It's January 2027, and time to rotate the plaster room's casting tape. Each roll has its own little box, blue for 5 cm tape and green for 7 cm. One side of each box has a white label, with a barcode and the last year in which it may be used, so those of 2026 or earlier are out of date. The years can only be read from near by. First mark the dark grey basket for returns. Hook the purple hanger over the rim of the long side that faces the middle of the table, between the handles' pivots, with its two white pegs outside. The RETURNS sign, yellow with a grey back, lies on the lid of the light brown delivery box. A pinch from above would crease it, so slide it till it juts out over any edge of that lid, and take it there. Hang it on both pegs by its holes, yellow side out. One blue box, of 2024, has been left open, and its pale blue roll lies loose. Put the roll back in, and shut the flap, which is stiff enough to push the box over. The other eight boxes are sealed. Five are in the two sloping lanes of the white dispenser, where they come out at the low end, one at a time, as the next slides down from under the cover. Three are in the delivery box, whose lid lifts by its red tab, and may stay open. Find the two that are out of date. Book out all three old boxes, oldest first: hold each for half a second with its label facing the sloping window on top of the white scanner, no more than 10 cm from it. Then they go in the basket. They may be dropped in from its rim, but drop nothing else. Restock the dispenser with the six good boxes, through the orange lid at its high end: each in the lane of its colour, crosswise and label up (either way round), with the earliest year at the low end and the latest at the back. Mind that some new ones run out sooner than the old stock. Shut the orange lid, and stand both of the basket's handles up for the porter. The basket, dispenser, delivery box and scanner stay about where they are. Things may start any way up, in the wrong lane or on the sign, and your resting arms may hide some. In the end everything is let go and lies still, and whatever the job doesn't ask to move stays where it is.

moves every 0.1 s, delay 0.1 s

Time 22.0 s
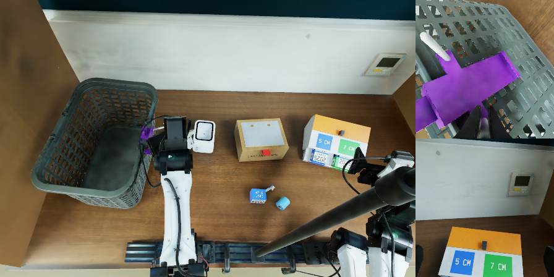C558 R632658338521507597597491479100 L466674349453569556537572442006

L504501499501502500523
L504501499501502500523
L504499499501502500513
L503498501
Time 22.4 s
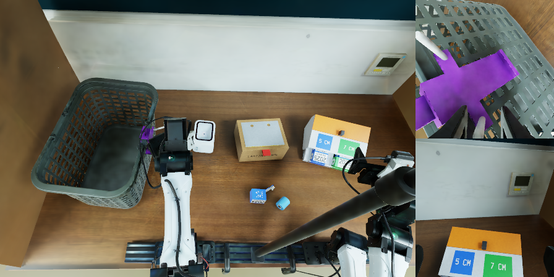C558 R632658338521507597597491479100 L466675348453569556536572441028

L502499501
hold
L507492493
L513484487
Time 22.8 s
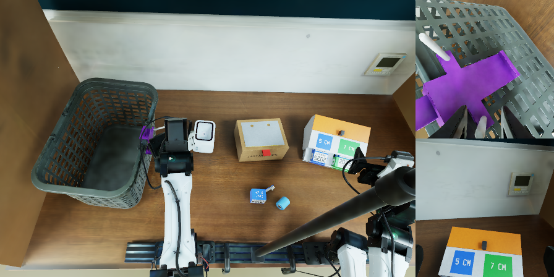C558 R632658338521507597597491479100 L467674348454568557536573441029

L516475482
L515463483504497499500
L508469490506496499500
L501478498507495499500
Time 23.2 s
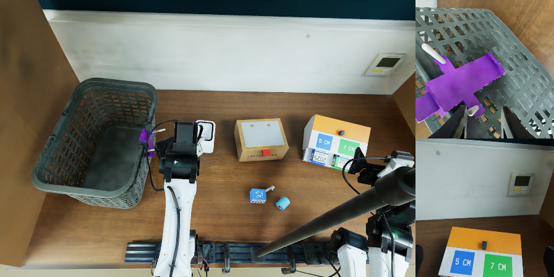C558 R632658338521507597597491479100 L473670342456571555532570436029

L497487500505495499500
L497490500503496499500
L498490500503497499500
L498490501503497499500
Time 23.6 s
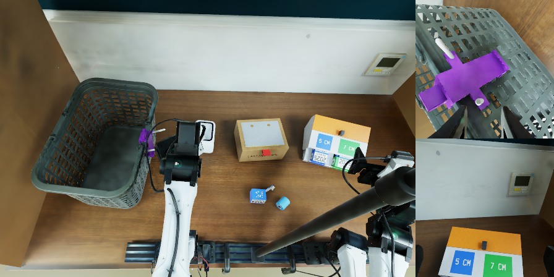C558 R632658338521507597597491479100 L473668341455570556534571439029

L498492501503498499500
L498496501
hold
hold
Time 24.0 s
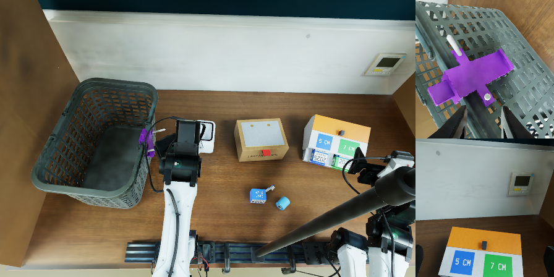C558 R632658338521507597597491479100 L473666341455568557535573441029

hold
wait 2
R496501509497497501500
R491501517495495502500
R485502527492494502492
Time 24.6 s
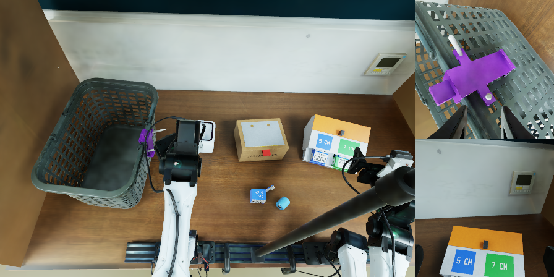C558 R632659339520508598598491480100 L473666342455568558535573442029

R482500532491495502492
R488498526493498502500
R490500525493500502493
R487500526493500502493
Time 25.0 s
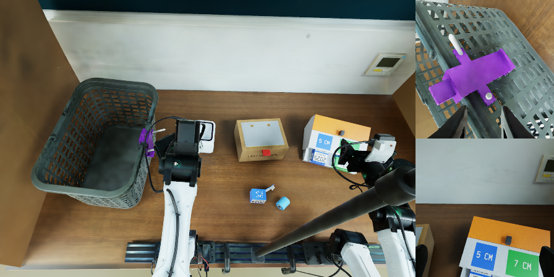C558 R624662350508523597599492493091 L473666341455568557536573442029

R483501529491498502500
R481505529490499501493
R479506528490499501493
R479508526489499501500
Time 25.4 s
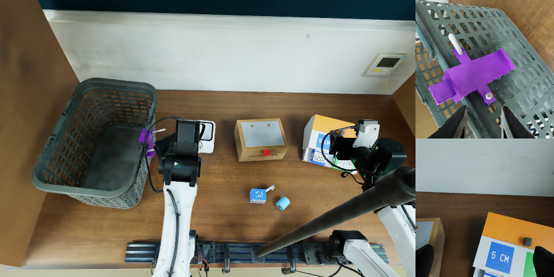C558 R618664359503534594600493500083 L473666341454568557536573442029

R480510525489500500493
R478511525489499500493
R477509524490499500500
R477511523489500500492
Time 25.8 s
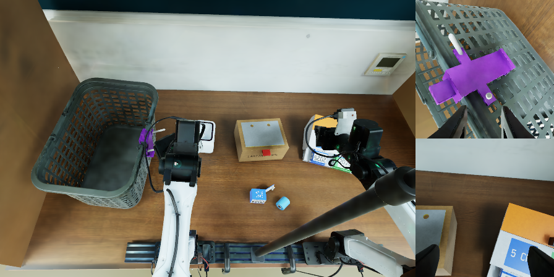C558 R608672370498551586600493507074 L473666341454568557536573442029

R475513523489500499492
R476513522489500499500
R476514522489500499494
R475514522489501500494
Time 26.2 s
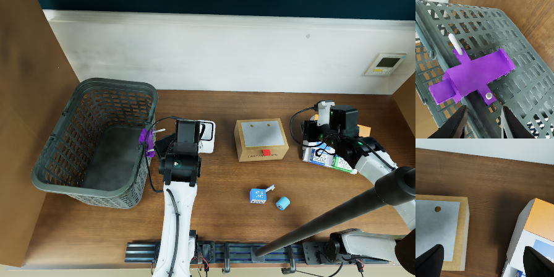C558 R598679377495565576599493512065 L473666341454568557536573442029

R474514522489501500500
R473516522489502500500
R473516523489502500500
R472517523489502500500
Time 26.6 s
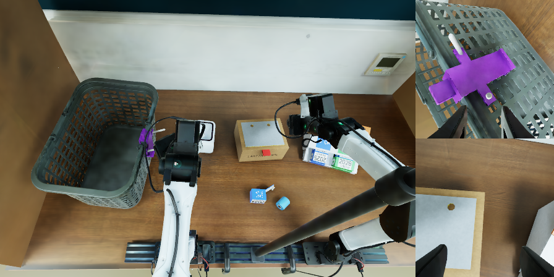C558 R590684383494575566599494515061 L473666341454568557536573442029

R482510516493503501500
R481511516494503501500
R477512517492503501500
R471517521490503501500
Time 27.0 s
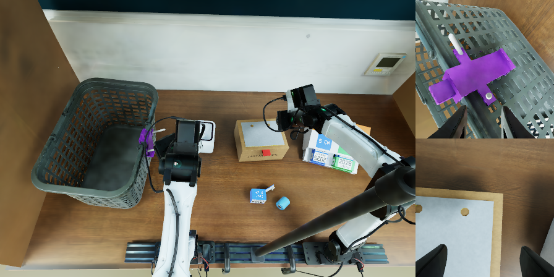C558 R581690390495583555599496516061 L473666341454568557536573442029

R478516515492503501500
R480514513494504502500
R481510512495504502500
R480510513496503503500
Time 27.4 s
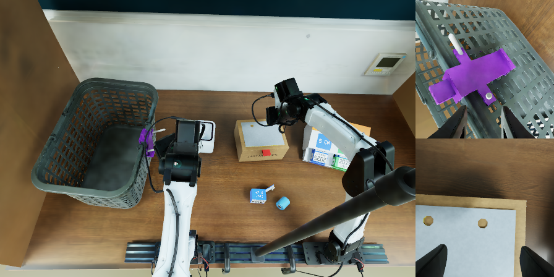C558 R574696395496588547599497514061 L473666341454568557536573442029

R482512510495503502500
R486510507496502502500
R487508506497502502500
R489506504497502502500
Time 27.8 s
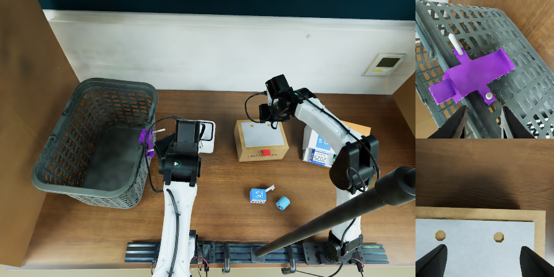C558 R569699399497590543599498513061 L473666341454568557536573442029

R490507504497502502500
R490507503497501502500
R490508503497501502500
R490508503497501502500
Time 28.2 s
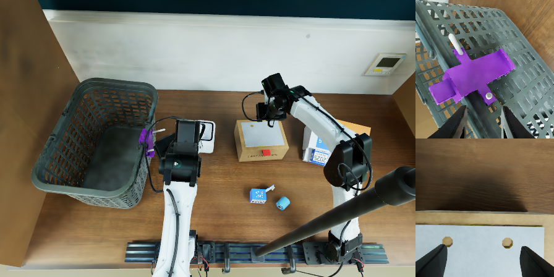C558 R566700400496591541599499511061 L473666341454568557536573442029

R492507502
R494506500
R496504499
R497503499
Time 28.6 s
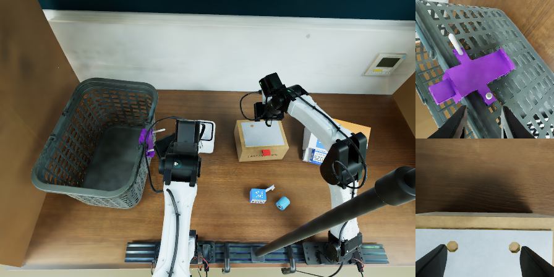C558 R565701401496591540599499511061 L473666341454568557536573442029

R497503499
R497503500
R497503500
R498503499
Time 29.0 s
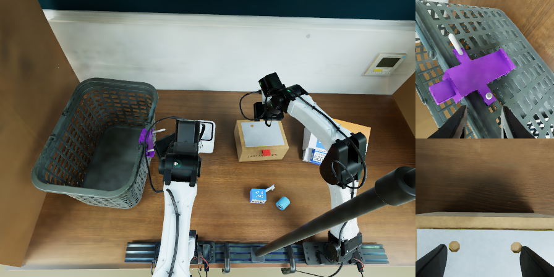C558 R564701401495592540599500511061 L473666341454568557536573442029

R499502499
hold
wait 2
R503507507
R504514514500501500500
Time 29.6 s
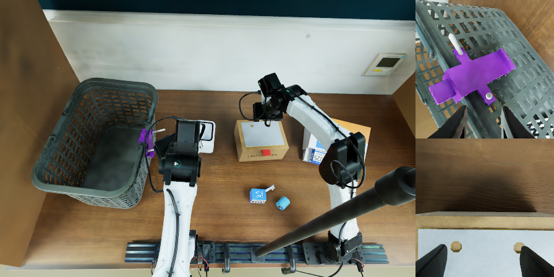C558 R564702401495592539599501511061 L473666341454568557536573442029

R504519518
R504520519
R506516516
R507513513
